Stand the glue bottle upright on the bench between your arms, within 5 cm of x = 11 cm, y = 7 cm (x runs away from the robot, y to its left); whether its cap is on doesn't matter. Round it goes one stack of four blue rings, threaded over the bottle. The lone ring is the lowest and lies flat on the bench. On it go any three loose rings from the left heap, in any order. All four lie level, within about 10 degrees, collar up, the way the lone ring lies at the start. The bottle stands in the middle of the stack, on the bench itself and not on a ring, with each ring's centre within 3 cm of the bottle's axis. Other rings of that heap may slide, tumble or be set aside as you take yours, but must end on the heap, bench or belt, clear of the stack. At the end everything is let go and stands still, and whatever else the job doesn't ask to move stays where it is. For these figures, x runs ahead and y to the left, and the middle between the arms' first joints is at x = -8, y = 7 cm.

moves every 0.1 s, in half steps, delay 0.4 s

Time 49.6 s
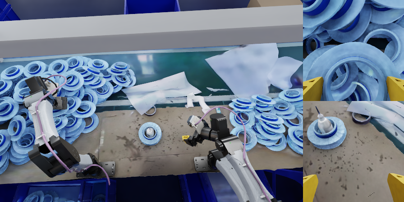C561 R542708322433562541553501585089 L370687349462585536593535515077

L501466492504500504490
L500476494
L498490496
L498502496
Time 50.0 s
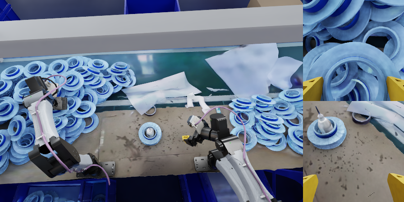C561 R542708323433562541553501585089 L371686348462586535593534515077

L498504498
hold
hold
hold
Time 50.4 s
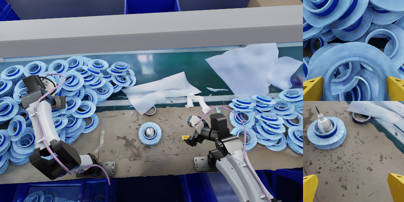C561 R542708323433562541553501585089 L371682347461584537592536516077

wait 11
L504504504
L515506515502504500490
L534508526504506498490
L559514542506510496490
L583520555508512495490
L600524561512514493490
L616524564515514491490
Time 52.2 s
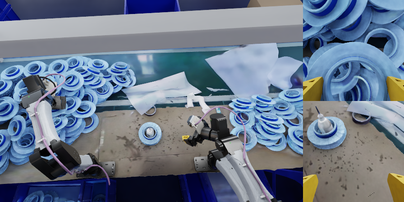C561 R542708323433562541553501585089 L372682347461585537592536515077

L634524561517514489490
L651520556519514487490
L665522545519514485490
L676522531521516483490
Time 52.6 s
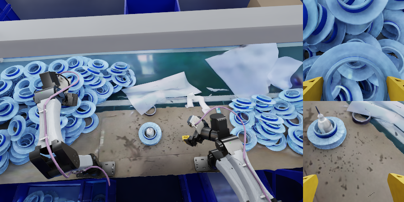C561 R542708323433562541553501585089 L387685355469585542594533502077

L683524514519516481490
L687522496520516477490
L686516480520514475490
L681514462518514473490
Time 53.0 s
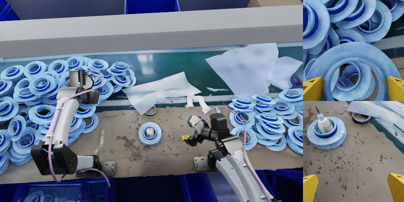C561 R542708323433562541553501585089 L414690363481585550595528487077

L672514445516514471490
L661514432512512471490
L645512423510512471490
L632510418508510470490
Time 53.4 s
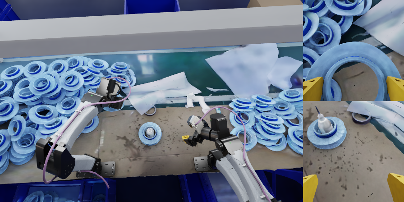C561 R542708323433562541553501585089 L447696360498584555593522470077

L612510415506508472490
L595508420504506472490
L577504429504504474490
L560502440504500476490
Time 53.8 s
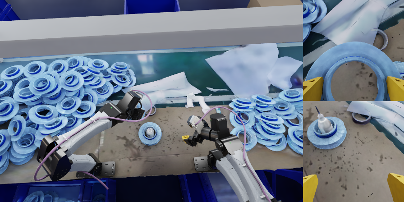C561 R542708323433562541553501585089 L474700346516582555588513455077

L543498455503498480490
L528494474503494484490
L512492493503492486490
L504492502503490488490
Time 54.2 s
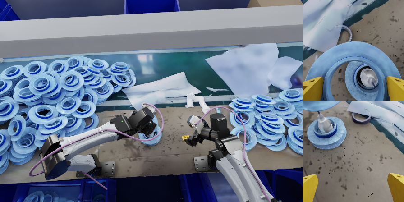C561 R542708323433562541553501585089 L490703331528581552583506445077

L502494504505492490490
L502494504505492492490
L500494502505494492490
L502494502503494492490
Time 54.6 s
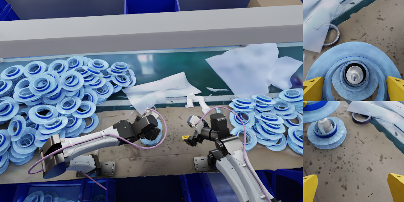C561 R542708323433562541553501585089 L494704326533580551582502443077

L502494502502496494490
L504496502502496496490
hold
hold
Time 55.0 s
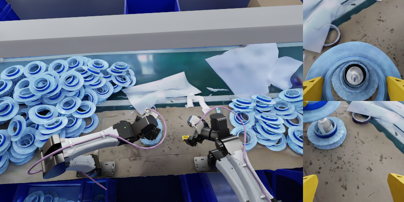C561 R542708323433562541553501585089 L494704326533579552583501445077

hold
hold
L496518498498502500490
L496534498
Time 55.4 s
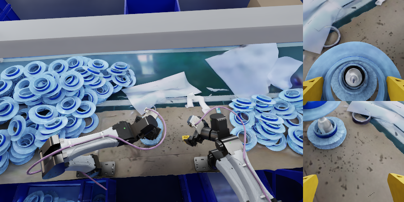C561 R542708323433562541553501585089 L495703326534578553585500447077

L494554498
L500556500498502496490
L506542502500502494490
L512536505500502494490
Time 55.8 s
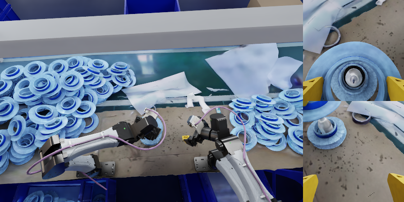C561 R542708323433562541553501585089 L494704326533578553585500447077

L516534505
L512540505
L508538503
L506534502
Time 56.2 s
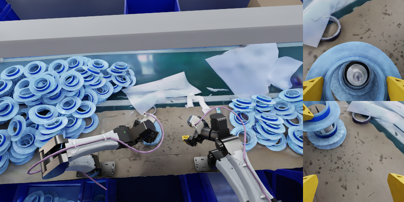C561 R542708323433562541553501585089 L492712325533578553585500447077

L508528503
L506532502
L504534502496502504490
L502536500496502504490
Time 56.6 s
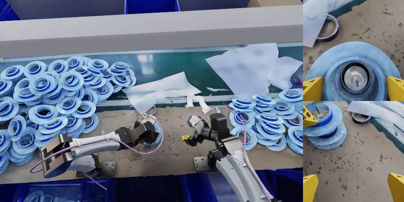C561 R542708323433562541553501585089 L493716326535576554585499447077

L502534500496502504490
L502528500
L502522500
L502518500
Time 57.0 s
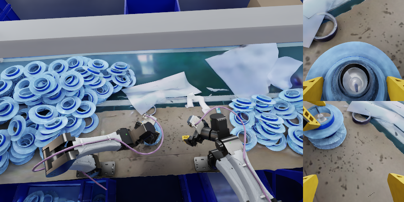C561 R542708323433562541553501585089 L493719326536576555585498447077

L500520500496502504490
L500520500496502504490
L500520498496502504517
L500518496496504504517
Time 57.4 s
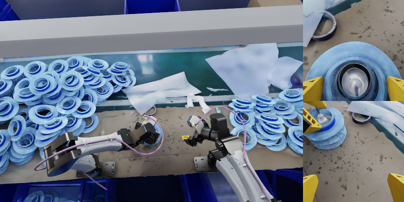C561 R542708323433562541553501585089 L494720326536576555585498447077

L500510496496504502512
L500506498
hold
hold
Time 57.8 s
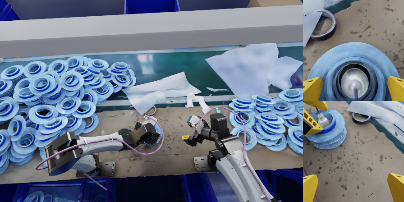C561 R542708323433562541553501585089 L494722326535576554585499447086

L496502502
hold
hold
hold
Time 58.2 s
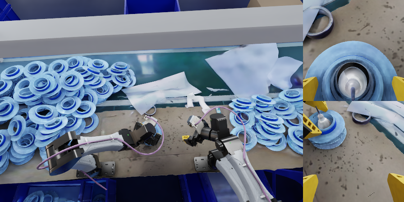C561 R542708323433562541553501585089 L494722325536577553584497446092

hold
L493486490
L485472481
L476452466
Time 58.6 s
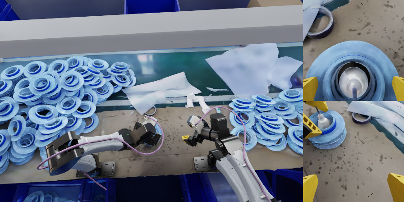C561 R542708323433562541553501585089 L494723326536577552584498446092

L467436456
L457432451500494504500
L447434454498490506500
L436434470497480508500
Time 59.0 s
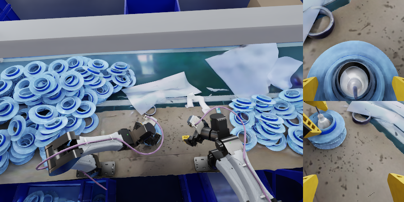C561 R542708323433562541553501585089 L493721325536577552584498445092

L429430483497474508500
L420438501497466508500
L411448510497462508500
L405458520497458510500
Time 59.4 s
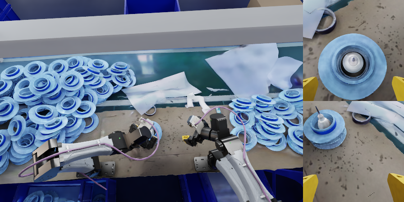C561 R542708323433562541553501585089 L488713318537577552583497444092

L402460528497454510500
L404458530497454508500
L406456530497454508500
L406456528497456508500
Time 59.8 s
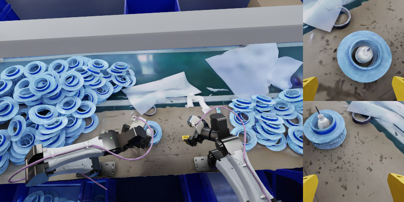C561 R542708323433562541553501585089 L479706318529579554589498454092

L406456526499456508500
L406456524499456508500
L404456524499456508500
L406456524499458508500
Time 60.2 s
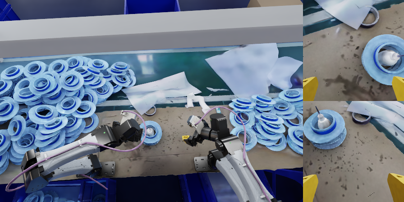C561 R542708323433562541553501585089 L467703323514581556597501474092

L406456522499460508500
L409458520499460508500
L409460518499462510500
L411462518497464510500
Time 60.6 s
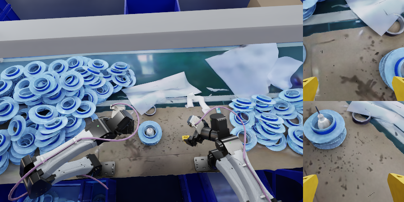C561 R542708323433562541553501585089 L455699329500583556600503495092

L411466518495466512500
L413470518493468514500
L417472517493470514500
L419472517493472512500
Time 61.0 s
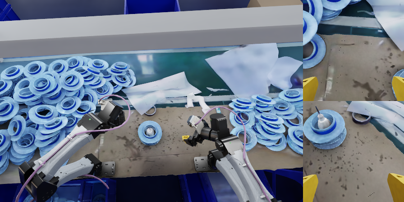C561 R542708323433562541553501585089 L442696334487583554599504517092

L419472517493472512500
L419472519495472512500
L421474519493474512500
L419474519493474512500
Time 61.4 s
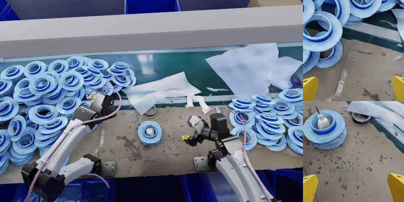C561 R542708323433562541553501585089 L429694339475584548593507535092

L420472521495474510500
L420472521495474510500
L420472523497476510500
L422474525497476512500
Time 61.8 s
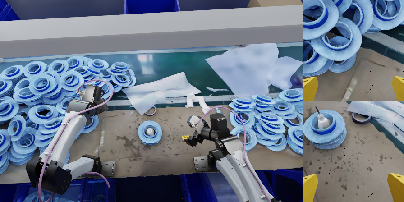C561 R542708323433562541553501585089 L417692344465584541586511550092

L422474527497476512500
L422474531499476512500
L422474529499478512500
L443474520501484510500
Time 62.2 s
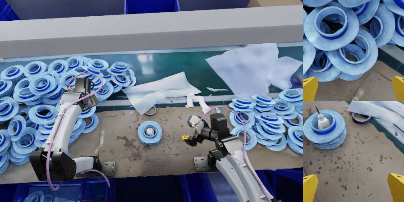C561 R542708323433562541553501585089 L405692348459585532577514562092

L451474519503486510500
L457474519503488510500
L455474521503486510500
L457474519501488510500
